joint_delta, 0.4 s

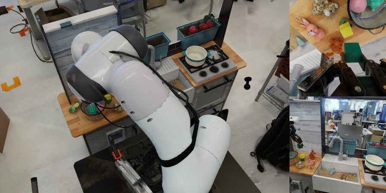R joints 34 48 -25 -114 12 176 37, 662 57 150, 34 -19 -92, 49 87 0, 29. Camera -193 242 1140, 55 -26 -79, -43 -90 0

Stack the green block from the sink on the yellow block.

R476560523550502514507471
